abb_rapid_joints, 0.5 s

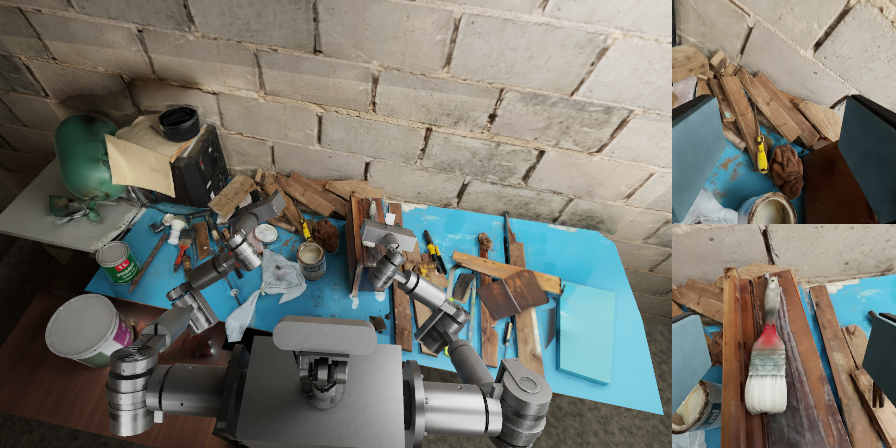R joints 151 -102 33 82 3 -96 -110, 566 -145 344, 78 3 -63, -10 -98 -16, 81. L joints -131 -87 145 -108 11 88 -81, 604 227 396, 87 -10 -48, 15 -88 46, 60. Camera -150 -22 1362, 57 2 -82, 6 -100 2
T_ROB_R: MoveAbsJ [150.8,-102.1,32.5,81.8,2.7,-95.8,-110.4], vmax, fine, tool0;
T_ROB_R: g_MoveTo 80.8;
T_ROB_L: MoveAbsJ [-130.7,-86.8,145.1,-107.8,11.2,88.0,-80.9], vmax, fine, tool0;
T_ROB_L: g_MoveTo 59.9;

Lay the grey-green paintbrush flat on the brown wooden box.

T_ROB_R: MoveAbsJ [151.8,-100.9,32.5,85.2,4.4,-98.7,-110.1], vmax, fine, tool0;
T_ROB_R: g_MoveTo 81.6;
T_ROB_L: g_MoveTo 60.2;
